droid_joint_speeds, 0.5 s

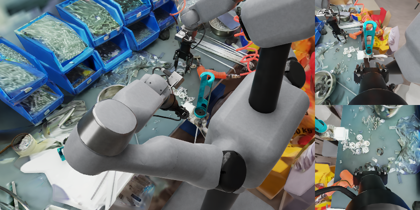R joints -111 -56 33 85 62 12 -47, 476 -338 27, -2 21 -98, 100 6 -1, 56. L joints 99 53 -74 -131 -91 21 26, 258 -29 164, -8 -52 -85, -99 15 0, 54. Camera -71 542 1016, 39 -49 -78, -78 -62 0

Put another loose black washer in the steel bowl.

[-0.05, 0.00, 0.01, 0.00, -0.01, 0.00, 0.05, 0.66, 0.00, 0.00, 0.00, 0.00, 0.00, 0.00, 0.00, 0.38]
